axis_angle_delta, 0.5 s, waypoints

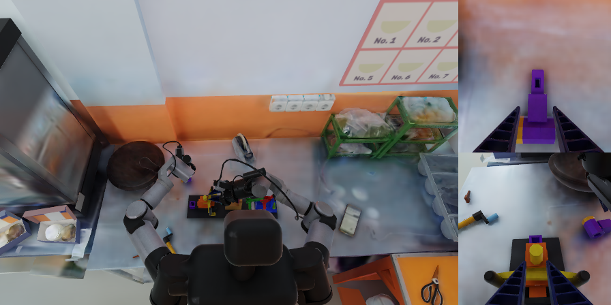R 381 110 147, 5 86 -50, 100 -6 -1, 26. L 577 250 62, 49 6 -87, 12 -99 0, 40. Camera -100 49 1320, 53 -3 -85, -5 -100 1

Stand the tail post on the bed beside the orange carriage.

right position: -1.9 -9.1 7.8; rotation: 0.14 0.72 -0.68 31.5; gripper: 2.5
left position: -1.8 -0.3 -0.2; rotation: -0.28 0.70 -0.65 0.6; gripper: 4.1
